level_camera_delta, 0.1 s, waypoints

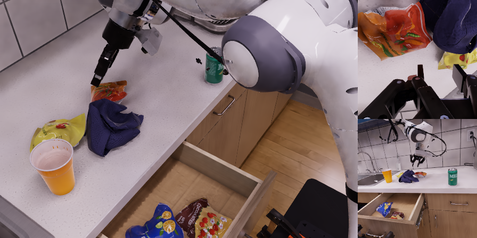R -214 641 792, -48 85 -24, -4 -29 -96, 44. Camera 949, 0 71 71, 100 0 0

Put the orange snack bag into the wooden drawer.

R484507520504495500499
